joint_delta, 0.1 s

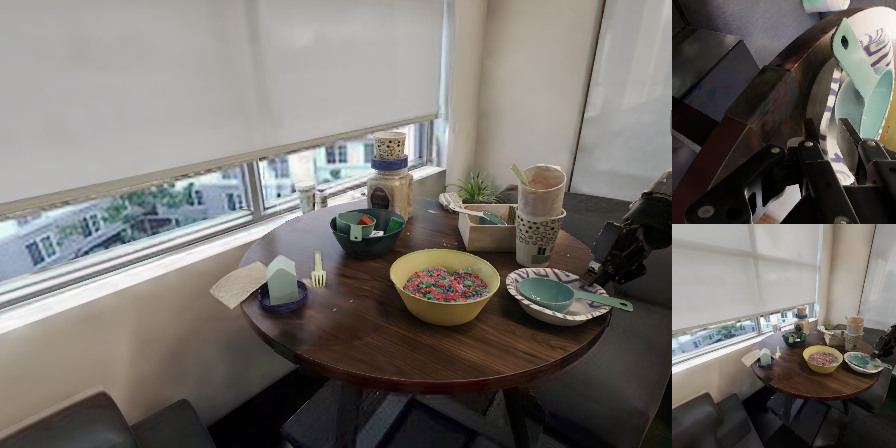R joints -11 -23 -20 -156 52 121 -34, 396 -35 35, 37 68 -64, 29 57 77, 22. Camera 302 622 387, 68 -63 -38, -70 -71 -7

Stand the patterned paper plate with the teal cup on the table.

R469468486529436436549540
